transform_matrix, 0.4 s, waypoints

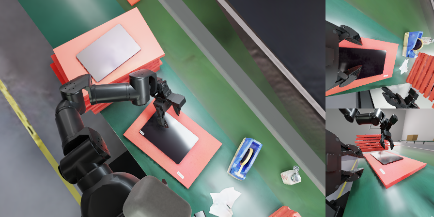R 140 3 66, 31 83 -47, -14 -44 -88, 40. L 349 205 68, -6 -60 -80, -95 -22 24, 78. Camera 180 71 1395, 12 16 -98, 79 -61 0
right matrix: 0.941 -0.144 0.308 0.140 -0.339 -0.445 0.829 0.003 0.018 -0.884 -0.467 0.066; gripper: 0.040
left matrix: 0.319 -0.946 -0.061 0.349 -0.767 -0.221 -0.602 0.205 0.556 0.239 -0.796 0.068; gripper: 0.078

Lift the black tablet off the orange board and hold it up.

right matrix: 0.939 -0.157 0.305 0.139 -0.343 -0.440 0.830 0.006 0.004 -0.884 -0.467 0.062
left matrix: 0.321 -0.945 -0.062 0.349 -0.767 -0.221 -0.602 0.205 0.556 0.241 -0.796 0.068; gripper: 0.076
